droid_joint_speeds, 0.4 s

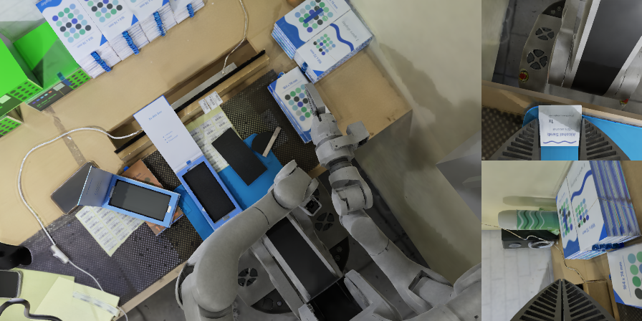R joints -102 3 -15 -128 70 28 -45, 571 -272 180, 88 -32 -35, -32 12 -94, 0. L joints -14 6 125 -98 -11 10 -55, 385 -68 20, 1 0 -100, -23 97 0, 48. Camera 393 86 1403, 10 -7 -99, -57 -82 0

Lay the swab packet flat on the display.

[0.00, 0.00, 0.00, 0.00, 0.00, 0.00, 0.00, 1.00, -0.05, 0.02, -0.03, -0.03, -0.03, -0.01, -0.03, 0.62]
